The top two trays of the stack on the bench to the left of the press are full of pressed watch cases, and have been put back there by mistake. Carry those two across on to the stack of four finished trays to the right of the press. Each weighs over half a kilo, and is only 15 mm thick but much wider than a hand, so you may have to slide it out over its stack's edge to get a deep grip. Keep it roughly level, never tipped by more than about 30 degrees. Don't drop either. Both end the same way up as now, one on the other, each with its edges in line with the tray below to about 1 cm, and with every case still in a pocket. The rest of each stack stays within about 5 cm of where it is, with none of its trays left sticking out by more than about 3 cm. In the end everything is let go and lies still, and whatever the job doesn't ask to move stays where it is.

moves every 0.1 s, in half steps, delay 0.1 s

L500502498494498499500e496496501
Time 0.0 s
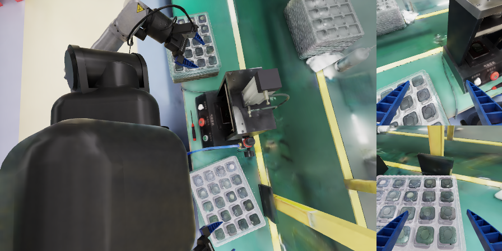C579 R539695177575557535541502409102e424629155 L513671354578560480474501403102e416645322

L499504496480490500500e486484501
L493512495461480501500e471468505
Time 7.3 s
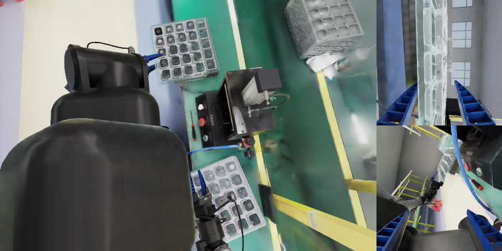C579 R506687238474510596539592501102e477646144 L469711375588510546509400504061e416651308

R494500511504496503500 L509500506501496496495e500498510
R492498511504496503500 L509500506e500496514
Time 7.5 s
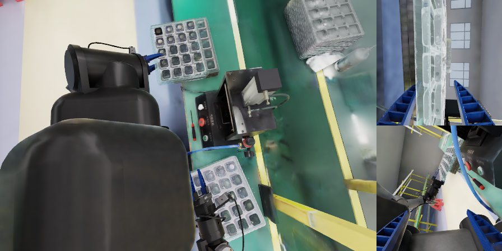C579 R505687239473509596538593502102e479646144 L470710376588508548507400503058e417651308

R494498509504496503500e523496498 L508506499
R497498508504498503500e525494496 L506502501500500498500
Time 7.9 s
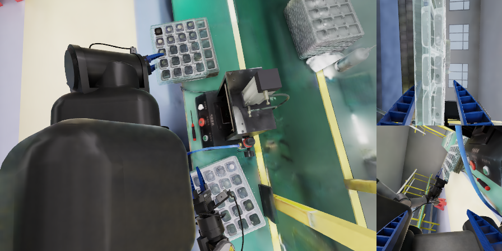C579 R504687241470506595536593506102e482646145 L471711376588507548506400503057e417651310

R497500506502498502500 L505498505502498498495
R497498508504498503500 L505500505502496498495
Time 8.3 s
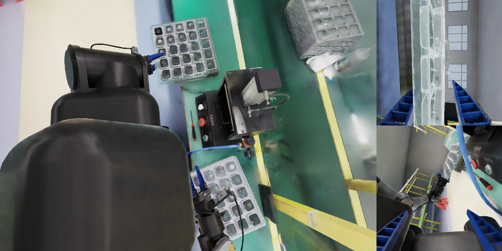C579 R504687242469503595534594508102e483647146 L472711377587506549505400503052e418652310

R493504505502496502500 L507498505503498496500e504500513
R495502505 L508502501
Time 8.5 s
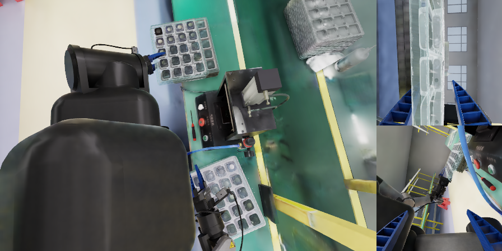C579 R503687243468502595533594509102e485646146 L473711378586505550504400502052e418651310

R497498508504496503500 L508502501
R497498506 L506500501
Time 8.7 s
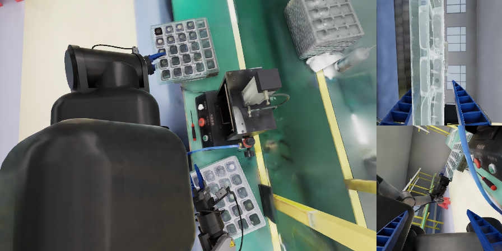C579 R503687243467501594533594510102e486647146 L473711378586504550504400502052e419652311

L504500501
Re509494495
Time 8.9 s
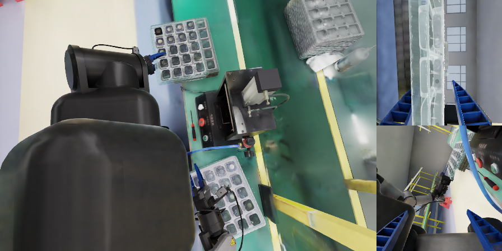C579 R503687244466500594532594511102e486647147 L474711378586504550504400502052e419652311

Re509494495
R498504498
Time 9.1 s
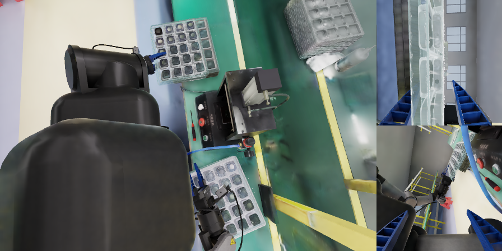C579 R503686244466500594532594512102e487647147 L474711378586504550504400502052e419652311

hold
hold
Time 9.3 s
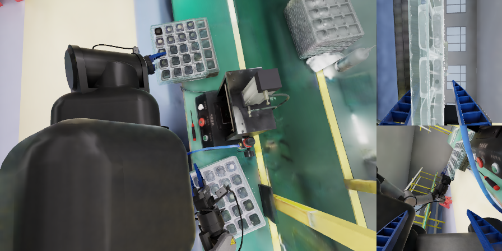C579 R503687244466500594532594511102e487647147 L474711378586504550504400502052e419652311

hold
hold
R499492506 L500498500500500498460
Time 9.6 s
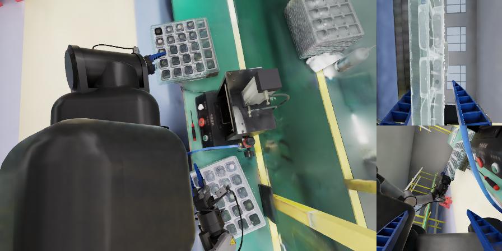C579 R503687244466500594532594511102e487646146 L474711378586504550504400502052e419652312

R496486511 L500498500500500498460
R494488509 L502498500500500500462
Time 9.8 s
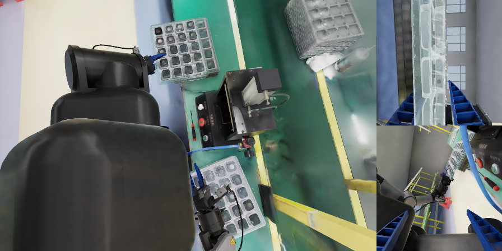C579 R503686244467500594532594511102e487646146 L474711378587503550503400502034e419652312

R495490507 L500498500500500500473
R494488509 L500498500500500500473
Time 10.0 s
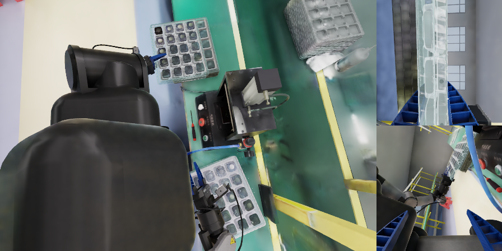C579 R503685245467500594532594511102e487646146 L474711378587503550503400501028e419652311

R494488509 L500498500500500500473
R493490507e508490489
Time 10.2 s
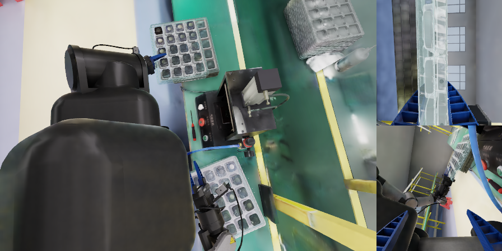C579 R502683246467500594532594511102e487646145 L474710378586503550503400501028e419652311

R495490507e508488489
R493488507 L500498500
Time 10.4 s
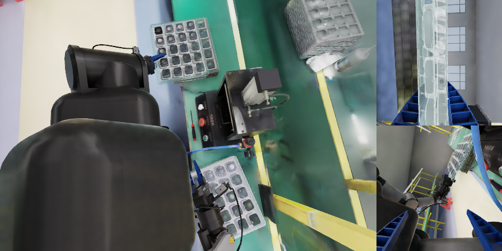C579 R502683247467500594532594511102e487645145 L474710378586503550503400501028e419652311

R497490508 Le491492506
R494488509 L500486500501500496490e487490504
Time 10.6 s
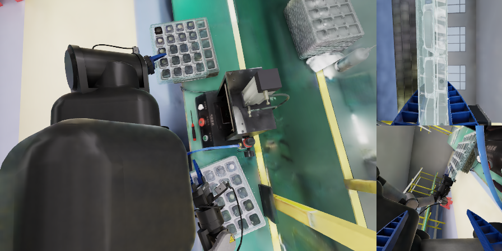C579 R502682248467500594532594511102e488644144 L474710378586503550503400501028e419652311

R494484513 L500476500501500494490
R492480513 L500468500503500492490
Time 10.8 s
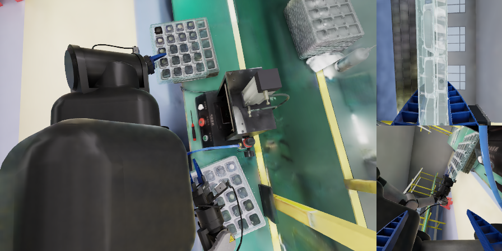C579 R501680249467500594532594511102e488644144 L474710378587504550503400502028e418651312

R492482513 L502460500506500491490
R493490507 L505466505506500491490
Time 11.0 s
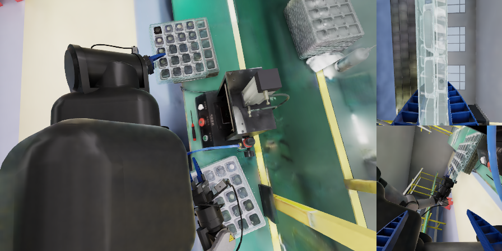C579 R501678250467500594532594511102e488644144 L473708377587503550502400501028e416650311

R495496503 L503478507503498492490
L503484507503498494490
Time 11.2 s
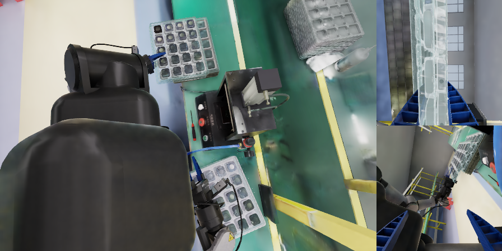C579 R501678251467500594532594512102e488644143 L474707377587502550501400501028e416649310

L503482505503498494490
L503482507503500494490
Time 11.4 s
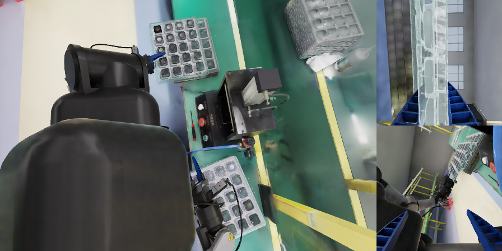C579 R501678251467500594532594511102e488644143 L474707377587502550501400501028e416650310

L503482507503500494490
L503490505
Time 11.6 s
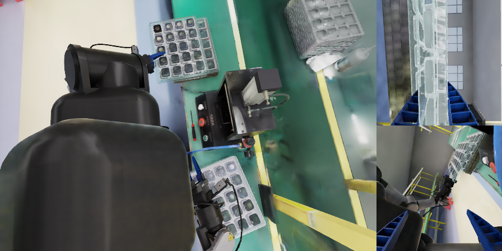C579 R500678251466500594532594511102e488644143 L474706378586500550500400500028e416649310

L502494498
L502496498
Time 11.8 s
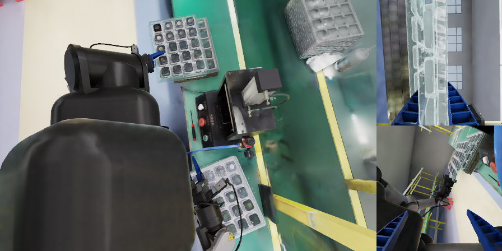C579 R500678251466500594532594511102e488644143 L474705378586500550500400500028e416649311

hold
hold
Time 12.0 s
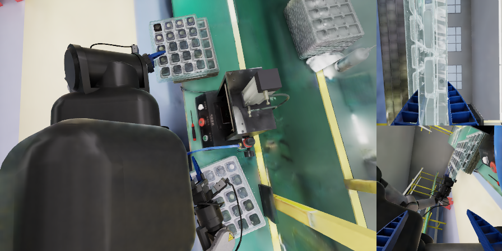C579 R500678251466500594532594511102e488644143 L474705378587499550499400500028e416649311

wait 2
L502492502504504501490e497496506
L506470503511516506490e484480522
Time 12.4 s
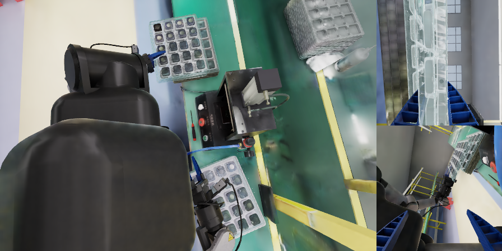C579 R500678251466500594532594511102e488644143 L474705378587499550499400499028e415649311

L510442500518532511490e466456543
L513422486524548516490e456430563
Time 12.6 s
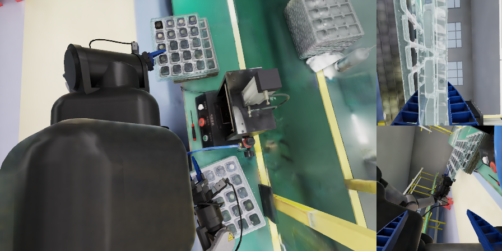C579 R500678251466500594532594511102e488644143 L475701378590499543501400495028e414646314

L514418464523562520490e456410576
L509428437520572524490e465396583
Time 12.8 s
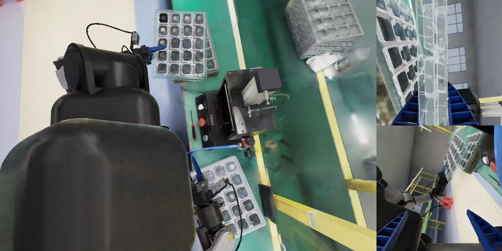C579 R500678251466500594532594511102e488644143 L476692376597501526505401485028e409639321

L497442412513576529490e475384583
L480456393505576531490e488378577
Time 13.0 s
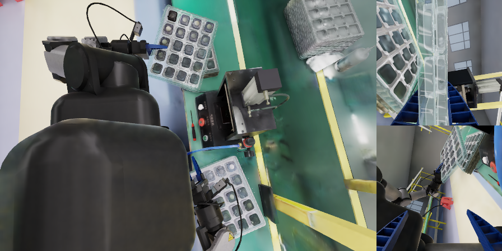C579 R500678251466500594532594511102e488644143 L477685369600509500509403477028e406628329

L462466382494572532490e504382570
L449472385489564530490e517394562
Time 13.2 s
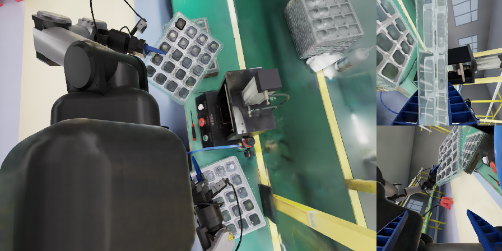C579 R500678251466500594532594511102e488644143 L475680358594519473512404473028e406616337

L445478399487554528490e526412549
L451482422486540522490e524436535
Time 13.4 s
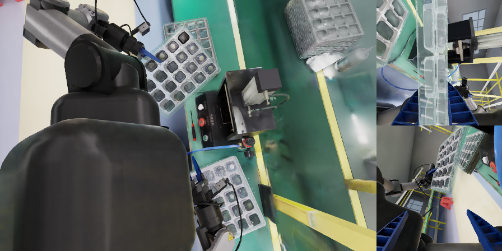C579 R500678251466500594532594511102e488644143 L470677347584527452516405474028e408606343

L466488453489522514490e517462519
L483496481497508508490e505484507
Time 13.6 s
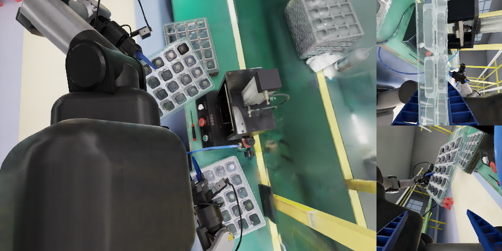C579 R500678251466500594532594511102e488644143 L466675339574530440519405476028e410600347

L493502495
L498504500
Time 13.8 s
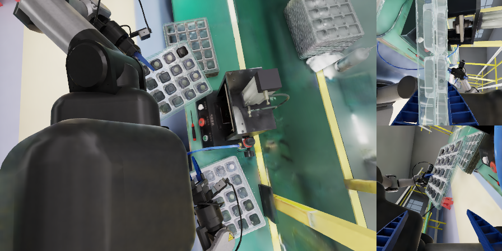C579 R500678251466500594532594511102e488644143 L465675338573530439520405477028e411599347

L498504500
L498504500
hold
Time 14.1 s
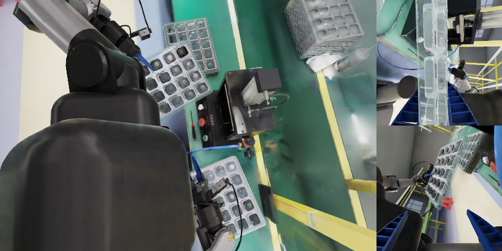C579 R500678251466500594532594511102e488644143 L465675338573530439520405476028e411599347

hold
hold
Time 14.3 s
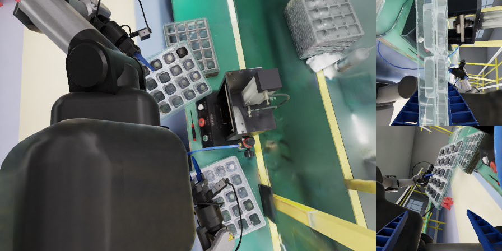C579 R500678251466500594532594511102e488644143 L465675338573531439520405476028e410599347

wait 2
L500502490498500498490e495506495
L501506462495502493490e485522483
L505512424490508486490e472542465
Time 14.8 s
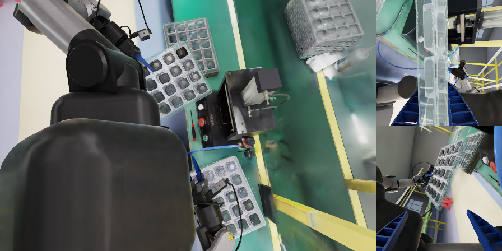C579 R500678251466500594532594511102e488644143 L465676337574530439519405477028e409600346

L513516391487512479490e466564449
L527516371487514471490e467582435
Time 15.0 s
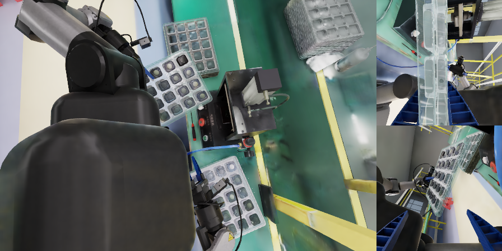C579 R500678251466500594532594511102e488644143 L465678328573524436514403480028e406605342

L542512355488514467490e473594422
L553506349488516463490e484598416
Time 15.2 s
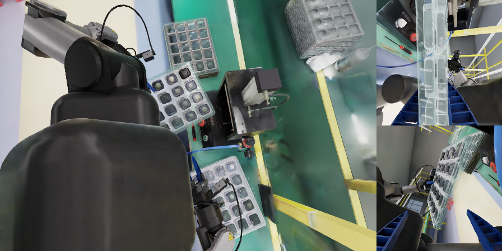C579 R500678251466500594532594511102e488644143 L467680314571514431503402483028e403613335

L564498355492514462490e497596414
L568492370496512465490e509588416
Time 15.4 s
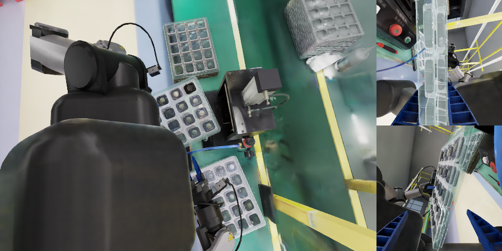C579 R500678251466500594532594511102e488644143 L472681299568504426490401486028e402623326

L564488391497510469490e515574426
L555488418500508476490e518558442
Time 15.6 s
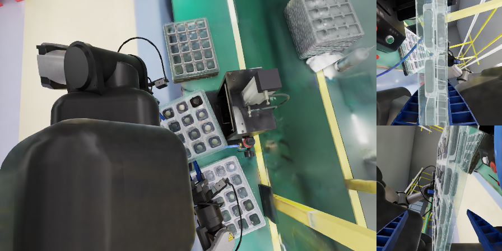C579 R500678251466500594532594511102e488644143 L480681283563495423476404487028e403633316

L537488450499504484490e514534464
L518490481499500492490e506514487
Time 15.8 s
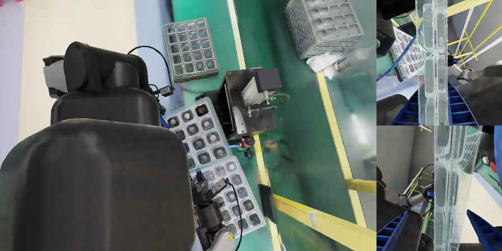C579 R500678251466500594532594511102e488644143 L483680279562492422471405487028e404636313

L505494495
L501496496
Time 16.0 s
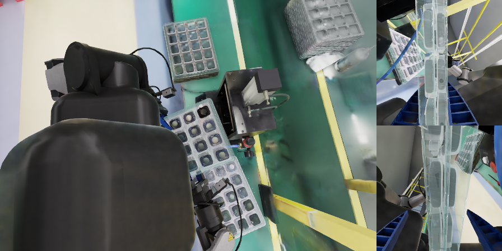C579 R500678251466500594532594511102e488644143 L485679278562491422470406487028e405637312

L501498496
L503496496
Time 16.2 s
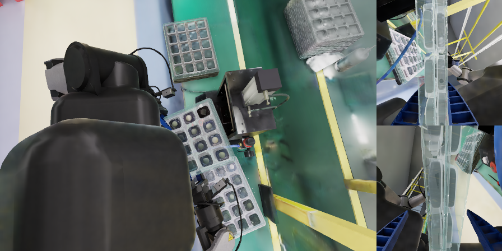C579 R500678251466500594532594511102e488644143 L484679278562491422470406487028e404637312

L502498498
hold
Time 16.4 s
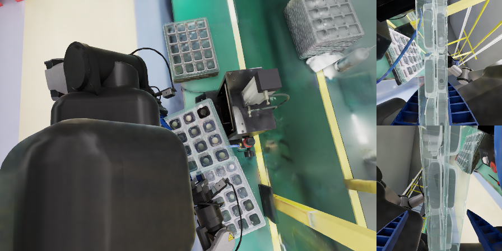C579 R500678251466500594532594511102e488644143 L485679277562490422469406487028e404637312

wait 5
R500500500500500500471
R500500500500500500471
